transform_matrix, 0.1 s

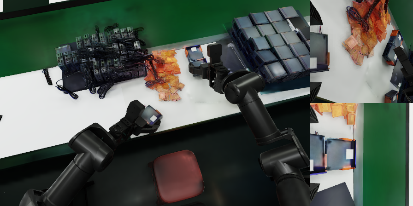R 724 -292 51, 79 -1 -62, 0 -100 1, 94. L 530 -9 51, 44 -66 -61, -83 -56 1, 94. Camera 235 50 885, 37 -9 -92, -24 -97 0
right matrix: 0.616 -0.003 0.788 0.724 0.002 -1.000 -0.006 -0.292 0.788 0.005 -0.616 0.051; gripper: 0.094
left matrix: 0.345 -0.830 0.438 0.530 -0.502 -0.557 -0.662 -0.009 0.793 0.009 -0.609 0.051; gripper: 0.094

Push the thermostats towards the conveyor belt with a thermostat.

right matrix: 0.618 -0.005 0.786 0.724 0.001 -1.000 -0.006 -0.292 0.786 0.004 -0.618 0.051
left matrix: 0.343 -0.830 0.440 0.530 -0.508 -0.558 -0.656 -0.006 0.790 0.002 -0.613 0.053
